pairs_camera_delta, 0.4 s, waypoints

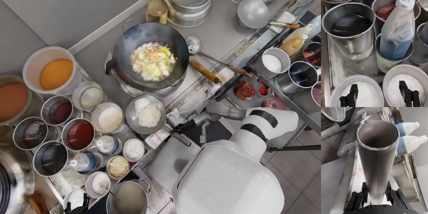R 70 150 945, -89 46 8, -33 -48 -81, 30. L -382 426 761, -38 -54 76, 88 -46 11, 72. Camera 1079, 0 -27 -96

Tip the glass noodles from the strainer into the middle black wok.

R: position x=+1 y=-4 z=-17 rotation rx=+1.8 ry=-2.2 rz=+0.4 grip=-30
